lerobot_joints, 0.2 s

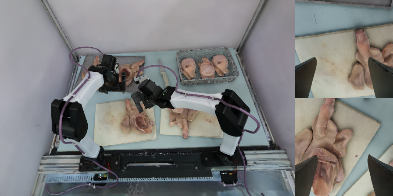R joints 57 102 75 -20 12 19, 276 67 125, 54 44 -72, 57 -82 -8, 83. L joints -14 95 76 -48 -6 -10, 351 226 136, 42 -2 -91, -5 -100 0, 83. Camera -200 16 931, 53 4 -85, -2 -100 -6
{"right_j1.pos": 56.8, "right_j2.pos": 102.3, "right_j3.pos": 74.5, "right_j4.pos": -20.1, "right_j5.pos": 11.7, "right_j6.pos": 18.8, "right_grip.pos": 100, "left_j1.pos": -14.3, "left_j2.pos": 94.8, "left_j3.pos": 76.3, "left_j4.pos": -48.2, "left_j5.pos": -5.7, "left_j6.pos": -10.1, "left_grip.pos": 100}

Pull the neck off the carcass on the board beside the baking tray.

{"right_j1.pos": 61.3, "right_j2.pos": 106.1, "right_j3.pos": 77.5, "right_j4.pos": -26.5, "right_j5.pos": 15.2, "right_j6.pos": 22.9, "right_grip.pos": 100, "left_j1.pos": -14.3, "left_j2.pos": 94.8, "left_j3.pos": 76.3, "left_j4.pos": -48.2, "left_j5.pos": -5.7, "left_j6.pos": -10.1, "left_grip.pos": 100}
